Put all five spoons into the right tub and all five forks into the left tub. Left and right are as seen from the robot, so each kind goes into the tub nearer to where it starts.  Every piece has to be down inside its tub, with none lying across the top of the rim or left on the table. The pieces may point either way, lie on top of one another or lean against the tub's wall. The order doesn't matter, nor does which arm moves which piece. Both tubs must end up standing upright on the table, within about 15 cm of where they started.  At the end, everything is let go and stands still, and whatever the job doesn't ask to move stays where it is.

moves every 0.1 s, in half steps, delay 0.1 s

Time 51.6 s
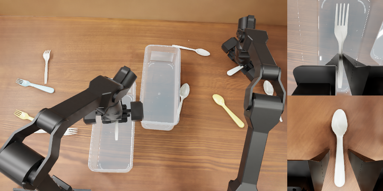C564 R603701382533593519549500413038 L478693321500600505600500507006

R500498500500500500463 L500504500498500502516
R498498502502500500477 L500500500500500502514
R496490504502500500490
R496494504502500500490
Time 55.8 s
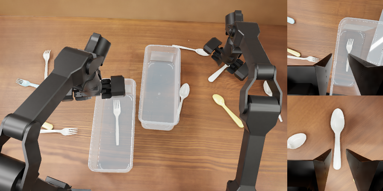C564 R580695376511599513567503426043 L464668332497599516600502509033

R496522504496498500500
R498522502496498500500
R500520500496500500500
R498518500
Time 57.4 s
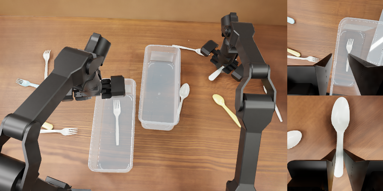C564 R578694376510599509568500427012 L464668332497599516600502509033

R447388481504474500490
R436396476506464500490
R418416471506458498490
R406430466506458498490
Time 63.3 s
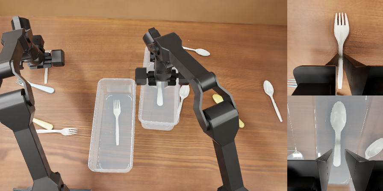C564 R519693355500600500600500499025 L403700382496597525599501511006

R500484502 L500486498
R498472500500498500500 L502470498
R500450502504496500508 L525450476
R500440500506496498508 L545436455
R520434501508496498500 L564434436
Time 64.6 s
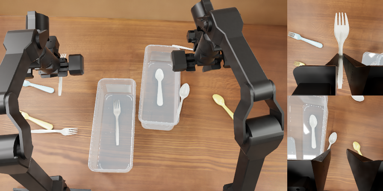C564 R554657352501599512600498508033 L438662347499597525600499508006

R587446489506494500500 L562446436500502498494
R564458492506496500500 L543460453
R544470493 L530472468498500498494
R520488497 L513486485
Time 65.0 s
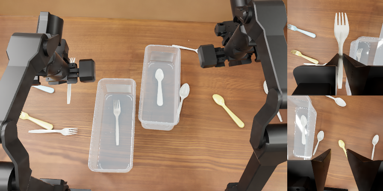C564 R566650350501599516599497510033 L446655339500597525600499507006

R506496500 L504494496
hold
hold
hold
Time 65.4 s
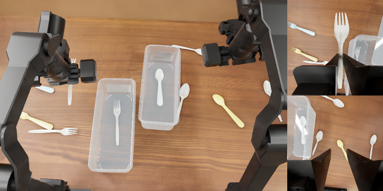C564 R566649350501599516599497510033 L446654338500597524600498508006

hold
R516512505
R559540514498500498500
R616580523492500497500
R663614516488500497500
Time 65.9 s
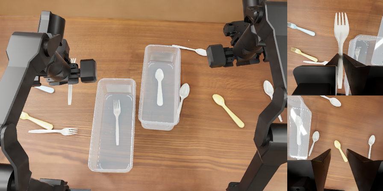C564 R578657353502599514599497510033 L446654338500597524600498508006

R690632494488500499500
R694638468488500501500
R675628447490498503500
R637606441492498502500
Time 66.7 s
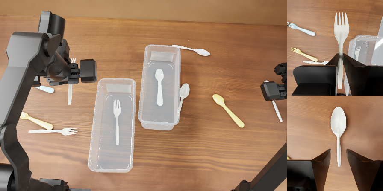C564 R625692342500600505599499511033 L446654338500597524600498508006

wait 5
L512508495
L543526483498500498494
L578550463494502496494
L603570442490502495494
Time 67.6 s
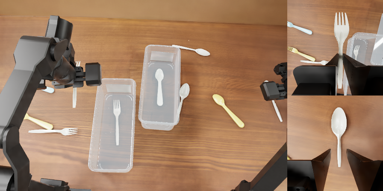C564 R625692342500600505599499511033 L454659335500597523600498507006

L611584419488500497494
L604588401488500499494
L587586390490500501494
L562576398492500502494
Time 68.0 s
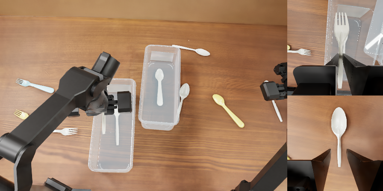C564 R625692342500600505599499511033 L474676316501599515600498507006

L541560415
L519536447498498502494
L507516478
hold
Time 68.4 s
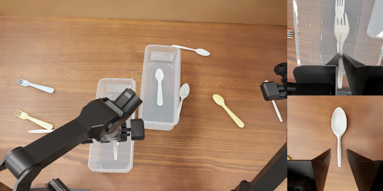C564 R625692342500600505599499511033 L479684304498599514600501507006

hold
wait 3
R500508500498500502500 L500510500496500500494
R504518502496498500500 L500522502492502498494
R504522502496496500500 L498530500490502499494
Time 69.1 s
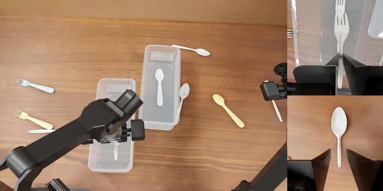C564 R625694342499600503599500512033 L479686304499599511600500507006

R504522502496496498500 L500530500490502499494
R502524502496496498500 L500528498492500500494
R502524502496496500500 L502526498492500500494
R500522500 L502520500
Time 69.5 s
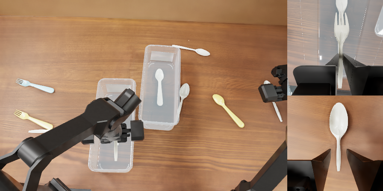C564 R626698342500600501599500514033 L479692304499600506600501507006

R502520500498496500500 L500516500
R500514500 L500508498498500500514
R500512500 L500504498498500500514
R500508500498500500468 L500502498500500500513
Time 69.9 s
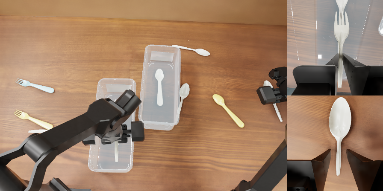C564 R626701342500600500599500515033 L479693304499600505600501507023

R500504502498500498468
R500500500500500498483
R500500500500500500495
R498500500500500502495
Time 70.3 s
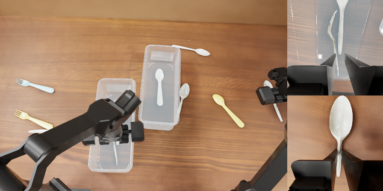C564 R626701342500600500599500516006 L479693304499600505600501507017

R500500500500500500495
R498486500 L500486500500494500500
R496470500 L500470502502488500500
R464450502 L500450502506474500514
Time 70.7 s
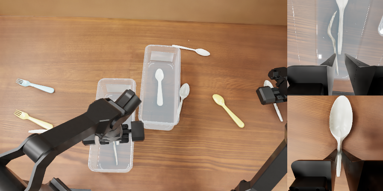C564 R626699342500600500599500516006 L479691304499600505599500510017

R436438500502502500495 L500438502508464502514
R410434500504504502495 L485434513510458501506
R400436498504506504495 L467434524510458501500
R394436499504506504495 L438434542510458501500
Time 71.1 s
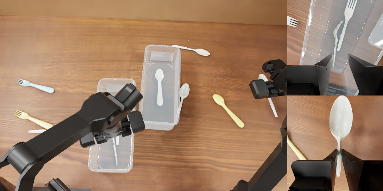C564 R610686342500600501599500513006 L476678306495599511593501536031

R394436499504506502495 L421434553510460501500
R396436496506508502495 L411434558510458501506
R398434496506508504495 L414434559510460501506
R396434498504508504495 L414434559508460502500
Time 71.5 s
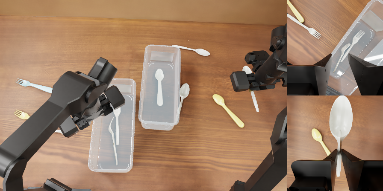C564 R587671342499600505600501508006 L458663319490598516577497564038

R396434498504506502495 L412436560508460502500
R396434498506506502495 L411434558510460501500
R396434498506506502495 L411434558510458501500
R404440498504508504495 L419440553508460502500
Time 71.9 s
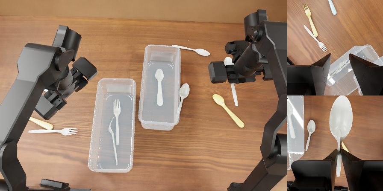C564 R566658342498600509600502504006 L441651331484597518556494582038

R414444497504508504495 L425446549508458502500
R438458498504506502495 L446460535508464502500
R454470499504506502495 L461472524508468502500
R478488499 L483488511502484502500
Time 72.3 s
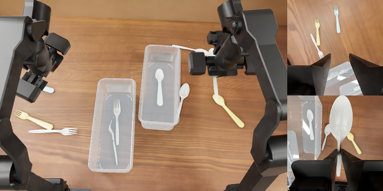C564 R554651342497599511600503500006 L432644338479596519537490592038

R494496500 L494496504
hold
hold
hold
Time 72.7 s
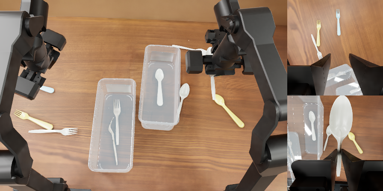C564 R554650342497599511600503499006 L431644338478596518534490593038

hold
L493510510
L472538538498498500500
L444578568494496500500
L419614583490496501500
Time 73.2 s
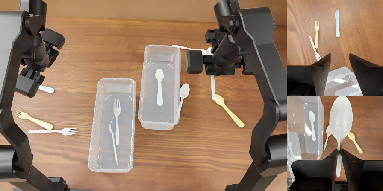C564 R554650342497599511600503499006 L423654347478596515533493594038

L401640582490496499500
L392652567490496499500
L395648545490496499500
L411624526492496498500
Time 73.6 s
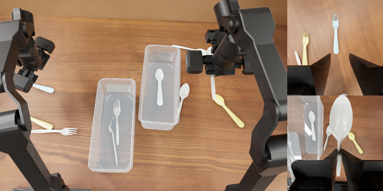C564 R554650342497599511600503499006 L405681358478597508530499595038

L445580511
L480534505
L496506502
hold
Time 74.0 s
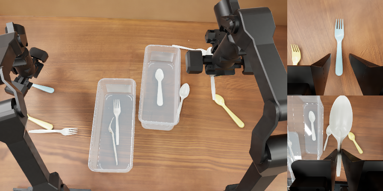C564 R554650342497599511600503499006 L398691359479598506530500595038

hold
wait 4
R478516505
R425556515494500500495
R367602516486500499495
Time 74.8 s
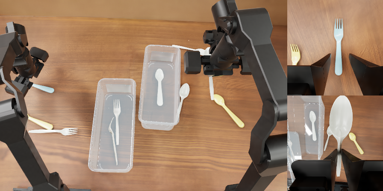C564 R548654343497599511600503500006 L398691359479598506530500595038

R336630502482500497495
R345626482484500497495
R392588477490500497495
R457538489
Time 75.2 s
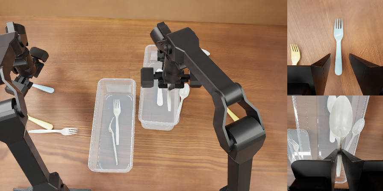C564 R519678340499600500600501499006 L398691359479598506530500595038

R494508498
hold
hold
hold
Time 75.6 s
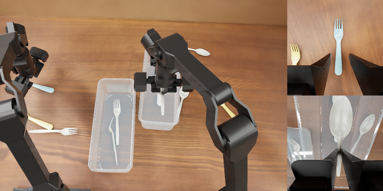C564 R518679340500600499600500499006 L398691359479598506530500595038

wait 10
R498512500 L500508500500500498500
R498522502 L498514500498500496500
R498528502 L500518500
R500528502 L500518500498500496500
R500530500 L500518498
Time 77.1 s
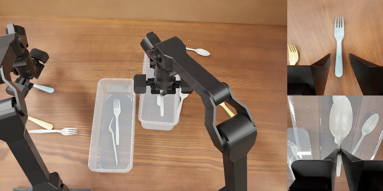C564 R518684341500600500600500499006 L398694359481598505529501596038

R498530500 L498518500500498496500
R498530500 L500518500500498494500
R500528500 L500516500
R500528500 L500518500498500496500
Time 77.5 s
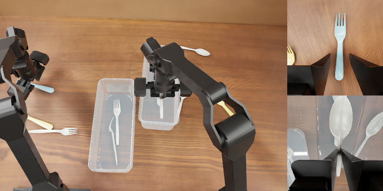C564 R518689340500600500600500499006 L398697359484599505528500596038

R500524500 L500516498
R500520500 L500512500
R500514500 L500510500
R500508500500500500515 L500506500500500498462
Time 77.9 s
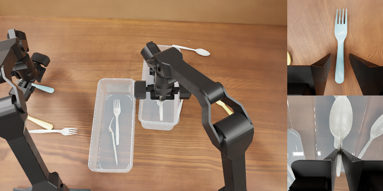C564 R518693340500600500600500499007 L398700359485599504528500596030

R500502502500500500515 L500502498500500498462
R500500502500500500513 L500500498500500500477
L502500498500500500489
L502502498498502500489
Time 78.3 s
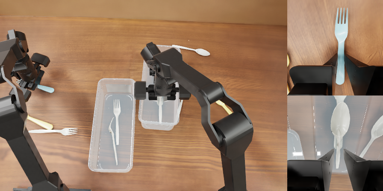C564 R518694340500600500600500499018 L398700359486599504528500596011

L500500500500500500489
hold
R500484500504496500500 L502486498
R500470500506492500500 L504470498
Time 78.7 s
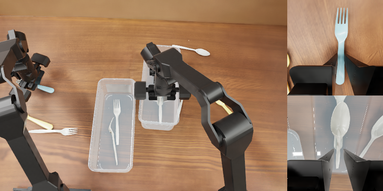C564 R518693341500600500600500500019 L398700359486599504529500596011

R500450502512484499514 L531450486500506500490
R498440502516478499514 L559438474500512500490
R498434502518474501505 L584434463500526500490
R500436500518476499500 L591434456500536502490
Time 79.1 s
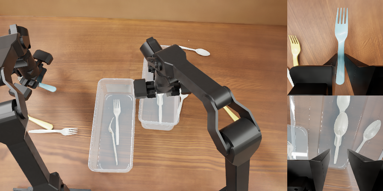C564 R518682341499600510599499514031 L408688354486599505536500593011

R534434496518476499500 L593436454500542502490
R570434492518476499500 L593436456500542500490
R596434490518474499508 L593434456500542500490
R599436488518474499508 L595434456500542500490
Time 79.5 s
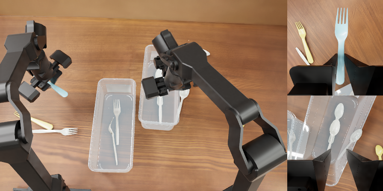C564 R529669340497598522595496530035 L426674346488599509562500579011

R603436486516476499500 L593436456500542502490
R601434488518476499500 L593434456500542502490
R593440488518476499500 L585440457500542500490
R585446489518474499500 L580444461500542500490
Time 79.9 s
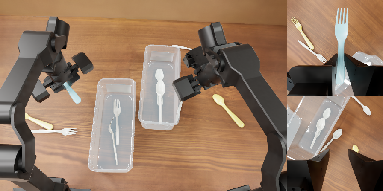C564 R549656338493594533589491545039 L445661337491599512582501557011

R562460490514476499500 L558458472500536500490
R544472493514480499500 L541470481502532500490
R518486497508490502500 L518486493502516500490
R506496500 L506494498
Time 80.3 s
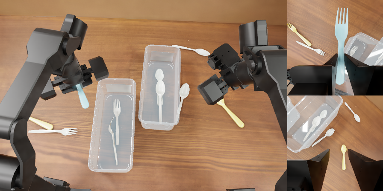C564 R559649337488591540582487556039 L454655333494599514593500537011

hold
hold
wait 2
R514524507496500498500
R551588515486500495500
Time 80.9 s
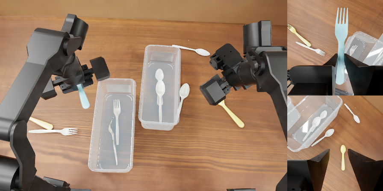C564 R560650337488591539583488555039 L454655333494599514592500538011

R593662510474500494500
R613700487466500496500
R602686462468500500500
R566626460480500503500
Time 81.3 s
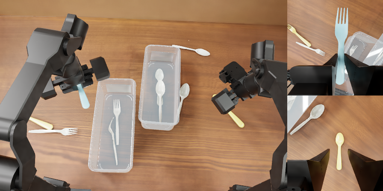C564 R579685334490597520583497556039 L454655333494599514592500538011

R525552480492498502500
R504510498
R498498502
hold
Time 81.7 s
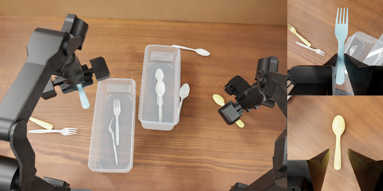C564 R582692332488598517582500557039 L454655333494599514592500538011

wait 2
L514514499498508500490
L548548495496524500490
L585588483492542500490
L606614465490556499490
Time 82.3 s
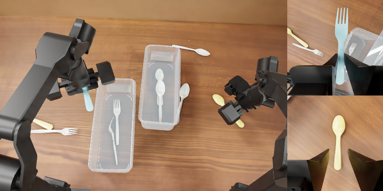C564 R582692332488598517582500557039 L462663332495599513597501525011

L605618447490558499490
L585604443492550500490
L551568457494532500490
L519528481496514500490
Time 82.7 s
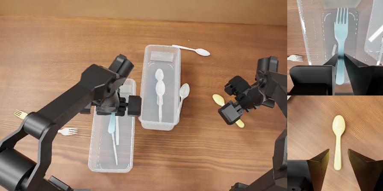C564 R582692332488598517582500557039 L479683321500600507600501490011

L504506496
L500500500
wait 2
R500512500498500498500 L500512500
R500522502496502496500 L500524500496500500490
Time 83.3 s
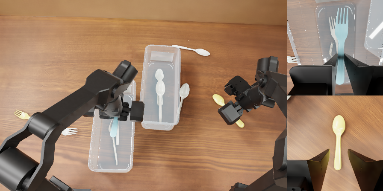C564 R582692332489598516582500557039 L479684321500600507599501489011

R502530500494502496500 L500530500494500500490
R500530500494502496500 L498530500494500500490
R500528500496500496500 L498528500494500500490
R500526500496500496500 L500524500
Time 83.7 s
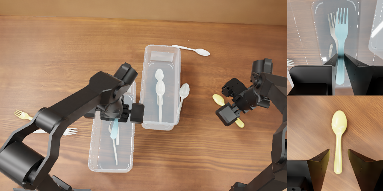C564 R582698332491599513582500557039 L479690321499600503599501489011

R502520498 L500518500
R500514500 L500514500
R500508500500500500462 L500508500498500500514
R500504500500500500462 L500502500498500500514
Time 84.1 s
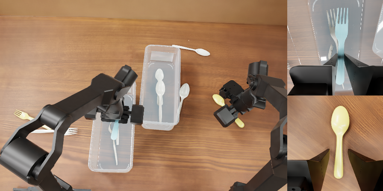C564 R582701332492599512582500557023 L479693321499600502599501489011

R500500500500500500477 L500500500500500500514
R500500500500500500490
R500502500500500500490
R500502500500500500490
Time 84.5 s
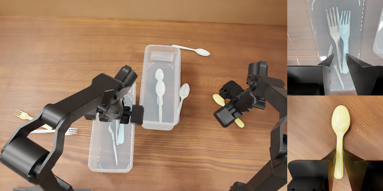C564 R582701332492599512582500557011 L479693321499600501599501489024

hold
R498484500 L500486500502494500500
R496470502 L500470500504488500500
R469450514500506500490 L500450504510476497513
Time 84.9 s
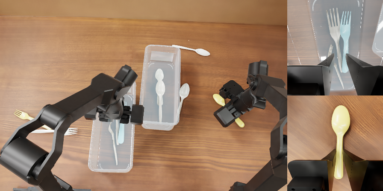C564 R582698332492599511582500557011 L479691321499600502600501493024

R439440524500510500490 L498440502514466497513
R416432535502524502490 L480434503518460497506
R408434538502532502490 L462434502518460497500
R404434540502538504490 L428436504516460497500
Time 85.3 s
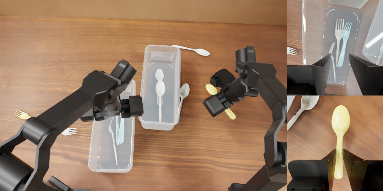C564 R567686338493599513590500544011 L476678321499599514598498518037

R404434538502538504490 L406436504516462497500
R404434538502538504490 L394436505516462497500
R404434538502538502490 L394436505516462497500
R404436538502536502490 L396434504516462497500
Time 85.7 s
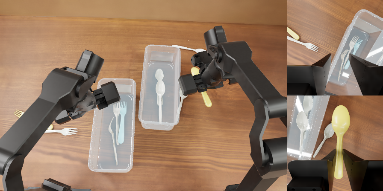C564 R548673346495599515598501520011 L456665323496597524590493543037

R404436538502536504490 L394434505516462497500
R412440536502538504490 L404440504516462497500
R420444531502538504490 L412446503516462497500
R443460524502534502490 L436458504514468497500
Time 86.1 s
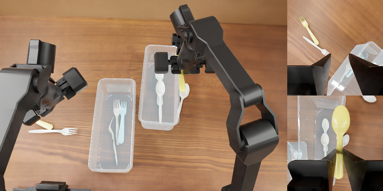C564 R529662353498598517600503495011 L437653324490594533576486564037

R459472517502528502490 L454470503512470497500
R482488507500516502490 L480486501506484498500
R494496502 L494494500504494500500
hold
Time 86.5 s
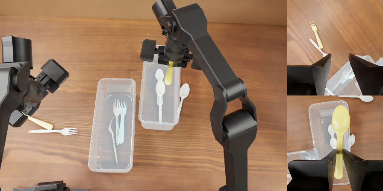C564 R524658356500598518598503482011 L431650324487592537566480572037

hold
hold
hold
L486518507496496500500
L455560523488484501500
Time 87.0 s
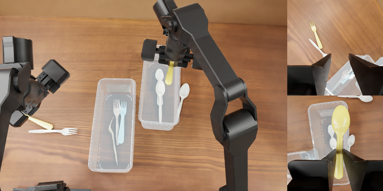C564 R525658356500598518598503482011 L430650324487592536566481573037

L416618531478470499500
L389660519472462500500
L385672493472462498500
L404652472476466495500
